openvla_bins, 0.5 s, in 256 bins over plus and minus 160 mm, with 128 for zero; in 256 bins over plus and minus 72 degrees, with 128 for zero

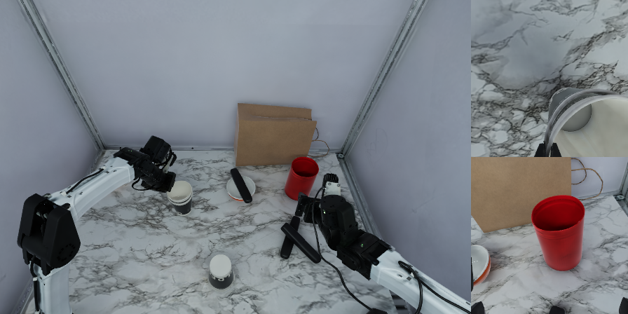R 245 126 755, 0 -38 93, 99 15 6, 94. L -240 108 881, 14 40 90, 96 15 -22, 5. Camera 853, 2 -68 -73

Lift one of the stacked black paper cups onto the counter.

128 128 128 128 128 128 255 130 111 114 130 129 128 7
